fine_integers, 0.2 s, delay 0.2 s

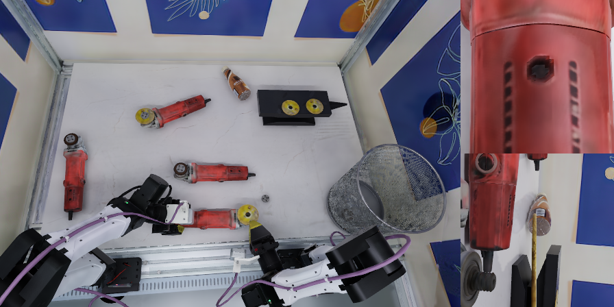R 105 -123 108, 94 30 -17, 16 5 99, 1. L 141 90 26, -3 -60 -80, -100 5 0, 49. Camera -18 23 925, 39 -10 -91, -6 -99 9
10469,-12316,10830,11502,15764,13307,114,14122,8956,2616,17948,-18897,5991,4872

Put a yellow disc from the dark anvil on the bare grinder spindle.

10322,-12456,10291,11565,15810,13243,0,14131,8961,2620,17947,-18916,6018,613
